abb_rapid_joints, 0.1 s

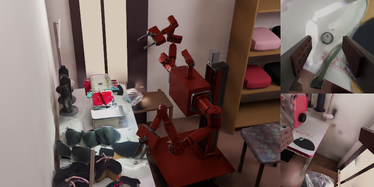R joints 139 33 -46 -105 126 98 18, 233 -477 329, 94 2 -35, 13 -95 30, 94. L joints 11 78 -59 -92 -29 130 -48, 579 418 52, 52 14 -84, 28 -96 1, 43. Torso joints 390. Base. Head -11 31. Camera 1092 1871 1521, -28 -78 -55, -94 34 0
T_ROB_R: MoveAbsJ [138.6,33.0,-45.6,-105.4,126.1,97.9,17.9], vmax, fine, tool0;
T_ROB_R: g_MoveTo 94.0;
T_ROB_L: MoveAbsJ [11.0,78.3,-59.1,-91.7,-29.2,130.0,-47.8], vmax, fine, tool0;
T_ROB_L: g_MoveTo 43.4;
Set_torso [389.7];
Set_base [0.0,0.0,0.0];
Set_head [-11.4,31.4];

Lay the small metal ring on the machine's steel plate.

T_ROB_L: MoveAbsJ [11.6,78.2,-58.9,-91.6,-29.1,129.7,-47.8], vmax, fine, tool0;
T_ROB_L: g_MoveTo 42.8;
Set_base [-0.1,0.0,0.0];
Set_head [-11.3,31.3];
